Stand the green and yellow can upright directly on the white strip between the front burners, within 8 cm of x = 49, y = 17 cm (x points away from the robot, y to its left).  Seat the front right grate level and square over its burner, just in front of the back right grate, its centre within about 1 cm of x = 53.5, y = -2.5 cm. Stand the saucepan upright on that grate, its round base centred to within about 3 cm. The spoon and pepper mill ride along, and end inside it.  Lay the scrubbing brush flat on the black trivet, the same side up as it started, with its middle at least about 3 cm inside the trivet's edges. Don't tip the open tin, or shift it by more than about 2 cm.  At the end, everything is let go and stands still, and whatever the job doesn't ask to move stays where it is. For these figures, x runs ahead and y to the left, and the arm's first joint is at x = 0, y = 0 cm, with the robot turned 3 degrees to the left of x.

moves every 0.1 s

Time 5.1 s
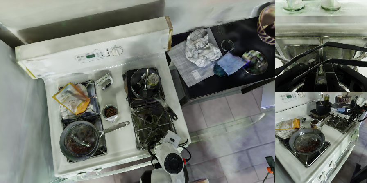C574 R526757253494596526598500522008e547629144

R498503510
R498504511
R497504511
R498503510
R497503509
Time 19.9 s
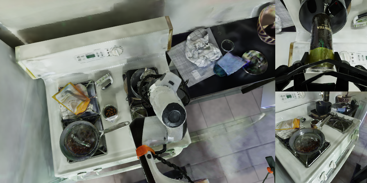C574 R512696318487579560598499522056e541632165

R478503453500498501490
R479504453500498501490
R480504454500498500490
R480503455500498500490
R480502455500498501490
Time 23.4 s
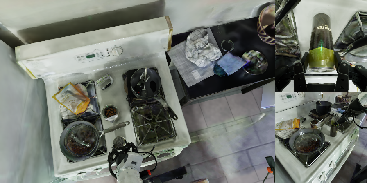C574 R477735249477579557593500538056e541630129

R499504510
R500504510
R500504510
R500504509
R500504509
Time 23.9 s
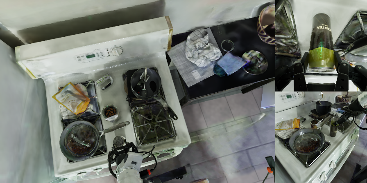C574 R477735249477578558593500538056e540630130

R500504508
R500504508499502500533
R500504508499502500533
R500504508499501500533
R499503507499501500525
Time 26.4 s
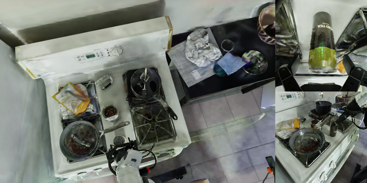C574 R477736251477579557593501536089e540630132

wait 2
R501489499
R501477499
R502456502
R502437506500501500500
R508439515498502500500
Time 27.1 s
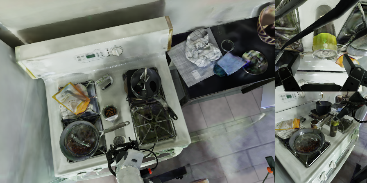C574 R478727252478579557593500536089e545630127

R514447523497503500500
R520468532495504501500
R522485538493504501500
R522497542492504500500
R520502546492504500500
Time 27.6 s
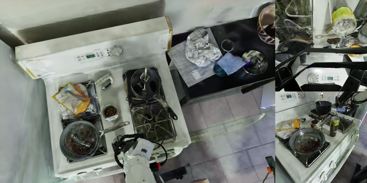C574 R488713260482582555595501530089e550631125

R519505549492505500500
R520505551492505500500
R521506552492505500500
R523505553492505500500
R524506553492506500500
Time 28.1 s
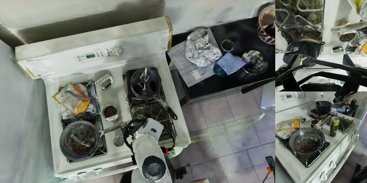C574 R499713275486587547597504523089e547629138

R524507554492506500500
R524508554492506500500
R524510554491506500500
R525511554491506500460
R525512555491506500460
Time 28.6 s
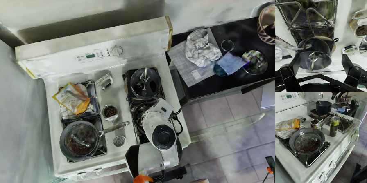C574 R508714288489591540599505515085e544629150

R525513555491507500461
R525514555491507500470
R525516555491507500480
R525517556491507500489
R524519554491507500500
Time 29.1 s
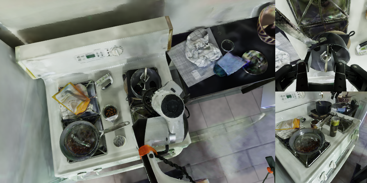C574 R520716303494595530600505504045e541632167

R522519551491507500500
R517517545492505501500
R513516540494505501500
R511515535495504501500
R509514531496503501500
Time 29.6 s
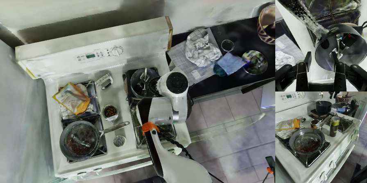C574 R526719313496597523600505498045e538638180

R508513527496503501500
R507512524497503501500
R505512521497502502500
R505512519497503502500
R505512519497503502500
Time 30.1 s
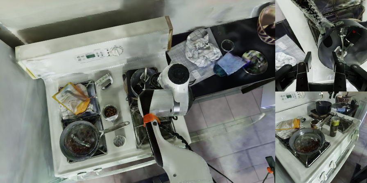C574 R529720318497598519600504495045e538641186

R506513519498503501500
R505513519498502501500
R503513516499502502500
R502512514
R502511512
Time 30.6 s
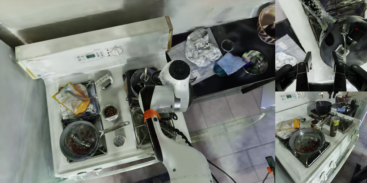C574 R530721320497598518600504494045e538643189

R501510510
R501510510
R501511510
R501510509
R500508507
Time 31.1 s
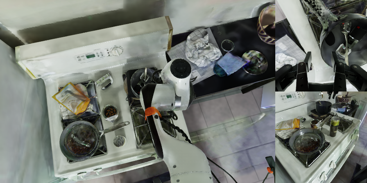C574 R531723322496598518600505493045e538644191

R499504504
R498500502
R499497500
R499497498
R500498498
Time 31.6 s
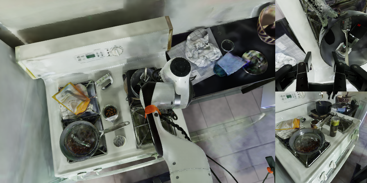C574 R530724323496598518600506493045e538645192

R500499497
R501500497
R500500497
R500500497
R500499497
R500499497
R500509499
R499519501
R499529503
R499537507
R500536510
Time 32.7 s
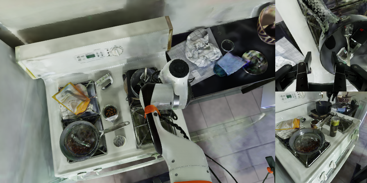C574 R530728322496599516600506493045e537646193

R500533512
R500525511
R500519510
R500513509
R500510508
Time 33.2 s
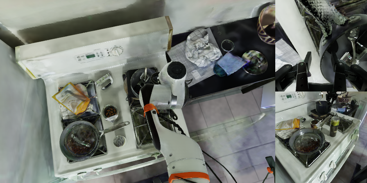C574 R530737323496599515600505493045e537648196

R500508508
R500507507
R500506507502500500460
R500506507502500500460
R500506507502500500460
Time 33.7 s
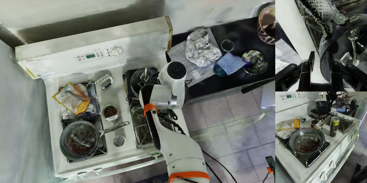C574 R530737323496599515600506493032e537648196

R500506507502500499468
R500506507502500499478
R500504505502500499488
R501502503
R501502502
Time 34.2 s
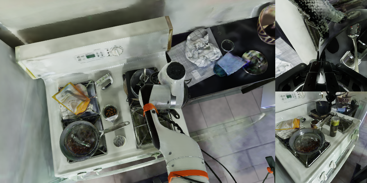C574 R529738325495598517600506493004e537649197

R502495501
R502488501
R502481501
R502474501
R502471501
R502468501
R502469500
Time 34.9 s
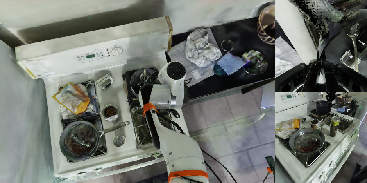C574 R529738325495598517600506493004e537649197

R501470500
R501471499
R501472498
R501473498
R502473498
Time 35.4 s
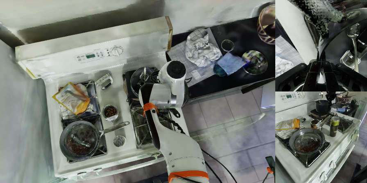C574 R530735326496598518600505494004e537649197

R501476497
R501482496
R500491496
R499499497
R499504498
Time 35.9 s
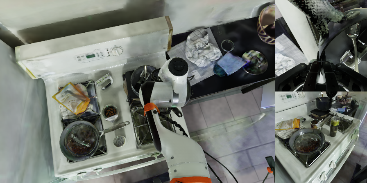C574 R530729325496598518600505494004e537648195

R499505499
R499505500
R499505500
R500504500
R500503501
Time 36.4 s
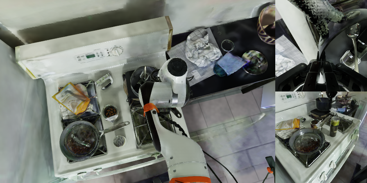C574 R530730325496599517600505493004e537648195

R501502502
R500500502
R500500503
R500500503
R500500503
R500500502
hold
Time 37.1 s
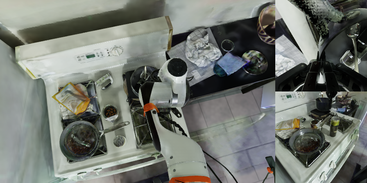C574 R530730325497598517600505493004e537648195

hold
hold
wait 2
R502500489
R504500478
R507499464
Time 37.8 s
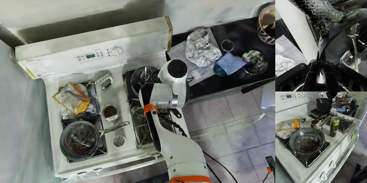C574 R530731325497598518600505493004e537647195

R509496451
R510493443
R510491438
R510492436
R509493436
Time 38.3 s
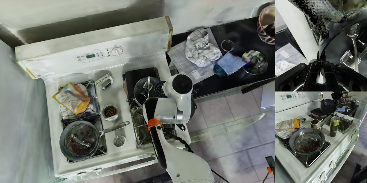C574 R535732309497598517600504492004e540638182

R509493437
R509494438
R509493440
R509493441
R508495442
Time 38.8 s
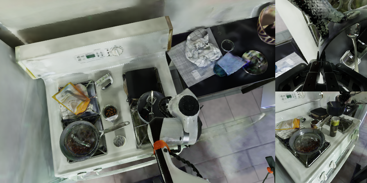C574 R538732290497599516600504493004e543632166

R508496445
R506496458
R504502469
R503507479
R503511485
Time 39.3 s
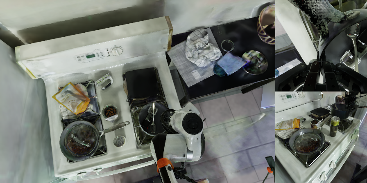C574 R540735277496599516600505493004e546629155

R503508489
R503505493
R503502497
R503501499
R503500500
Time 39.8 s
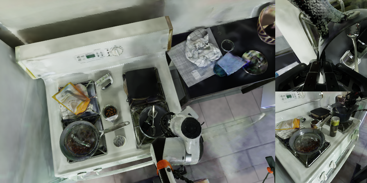C574 R540740274496599517600505493004e546629155

R502501501
R502502501
R502501502
R502501502
R502502502
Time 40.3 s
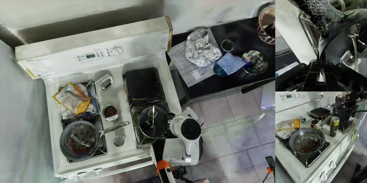C574 R540741274496598517600505493004e546629155

R502502502
R502502501
R502502501
R502502501
R502502501500500500538
R502502501500500500538
R502503500499500500535
R502504498498500500526
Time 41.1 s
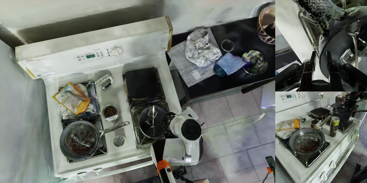C574 R540741275496598519600505493025e546629155

R501504498498500500517
R500504498498500500508
R500504498
R499503498
R499502498
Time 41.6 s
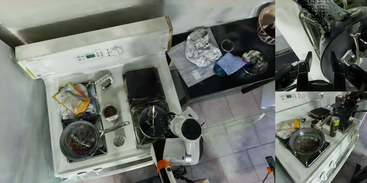C574 R541742275496598518600505492043e546630155

hold
hold
hold
hold
R499498501
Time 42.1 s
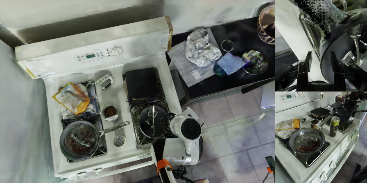C574 R541742274497598517600505493043e546630155

R500498501
hold
hold
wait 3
R500488500
R500477500
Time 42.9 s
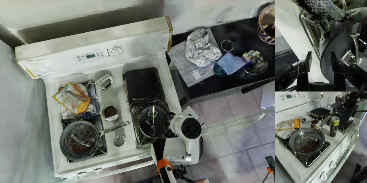C574 R541742275496598517600505492043e546630155

R497457502
R494441503500501501500
R485444509499504503540
R477453515498506504540
R469473522497509505540
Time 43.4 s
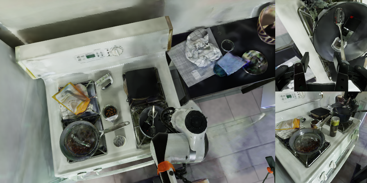C574 R537724277494598516599508492055e546629151

R464489527496510505534
R462500532495511505525
R461505536494511505516
R461506537494512505507
R462504538494512505500
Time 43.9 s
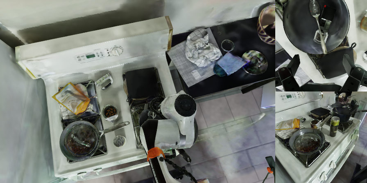C574 R523720286487598512597515481089e543631161

R462504538495512505500
R462503537495512505500
R462505537495512505500
R461506536494512505500
R461509537494512505500
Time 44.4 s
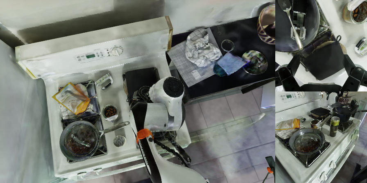C574 R508721298479597508592522468089e538636176

R462511537494513505500
R462514537494513505500
R463516536494513505500
R463519536493514505500
R463520535493514506500
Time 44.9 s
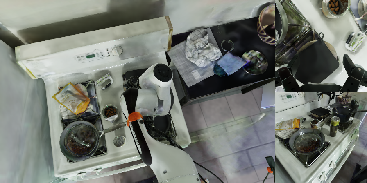C574 R494725309471596504585528455089e534644190

R464523535493514506500
R464525535494514505500
R465527534494514505500
R465528533493514505500
R467528531493513505500
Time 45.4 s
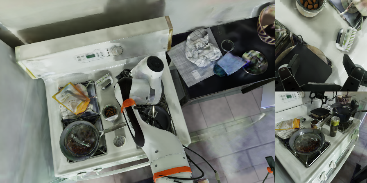C574 R481733319462592502574532441089e530655201

R470526529494512505500
R476522525495511504500
R480519521496510503500
R484515518496509502500
R486513515496508501500
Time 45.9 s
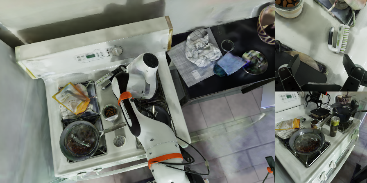C574 R473740326456590501567534434089e527664209

R488511512497507501500
R490511511497506500500
R492509508497505500500
R493509507497505500500
R493509507498505500500
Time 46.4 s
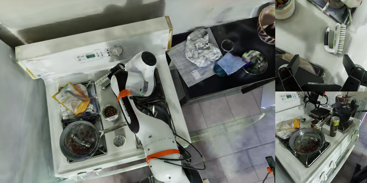C574 R470742329454589501563534430089e526670212

R493510507498506500500
R493509506498505500500
R495508505498505499500
R497507504498504499500
R498506503498504499500
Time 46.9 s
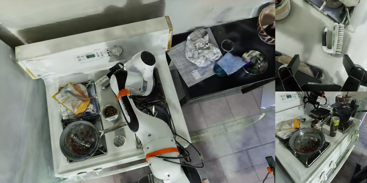C574 R468743331453588501562534429089e526672213

R498505502498504499500
R499505502498504499500
R499505501499503499500
R499504501
R499502500
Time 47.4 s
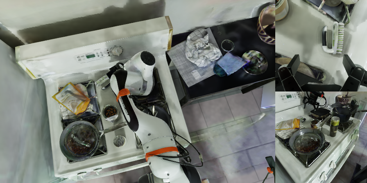C574 R468745331453588501559533426089e526673214

hold
hold
hold
hold
R502501501
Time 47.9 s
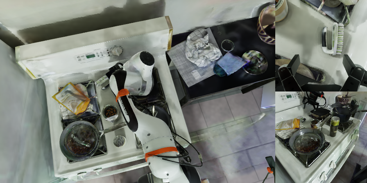C574 R467744331453588501559532426089e525673214

R502501501
R502501501
R499502501502500496500
R495503501504501493500
R488506501507502487500
R482507499510503483500
R478509497512503480500
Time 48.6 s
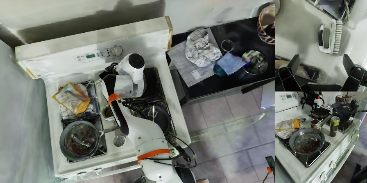C574 R463746333464593510562531428089e520673212

R477509495512504479500
R480508494512504479500
R483507495512504479500
R486508496512504479500
R487510498512504480500
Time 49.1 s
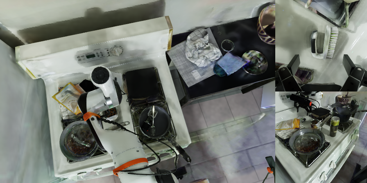C574 R453748332491596527566526429089e507673206

R491518503509504484500
R495526507507503488500
R502530513504502493500
R505531518503501496500
R506527518502500497500
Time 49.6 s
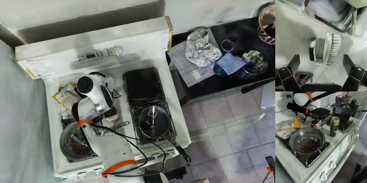C574 R450756333503594533567522429089e501679205

R504523516
R503517513
R502513511
R502509509
R502508508
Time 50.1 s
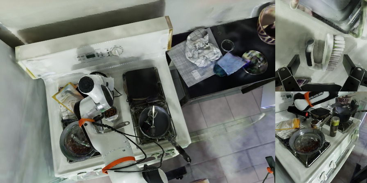C574 R450761336505594534567522429089e500684207

R503506506
R503505505
R503505504500500500460
R503505504500500500460
R503505504499500500460
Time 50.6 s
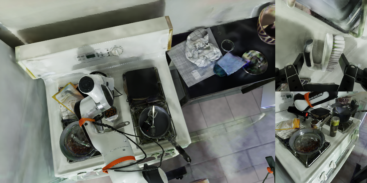C574 R450762337505594534567522429071e501685208

R502504504499500500460
R501503502499500500460
R501503499499500500460
R501493497499500500460
R501482496
